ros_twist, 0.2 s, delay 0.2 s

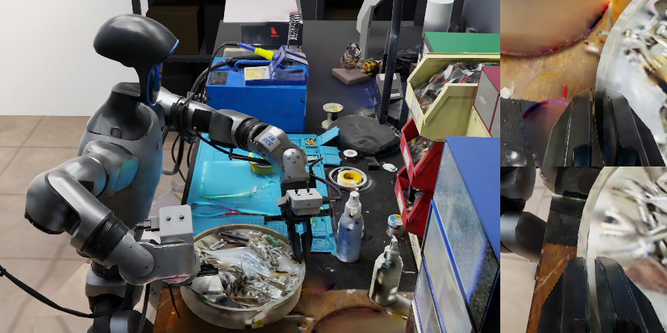R 124 -225 80, -11 70 -71, 98 17 2, 5. L 327 -182 73, 12 -72 -68, -98 -19 2, 6. Camera 269 -923 729, -4 84 -54, 100 4 0

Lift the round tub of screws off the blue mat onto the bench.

right_twist: {linear: {x: -0.008, y: -0.032, z: -0.025}, angular: {x: -0.02, y: -0.01, z: 0.00}}
right_gripper: {position: 0.000}
left_twist: {linear: {x: -0.007, y: -0.033, z: -0.022}, angular: {x: -0.02, y: -0.01, z: -0.01}}
left_gripper: {position: 0.000}
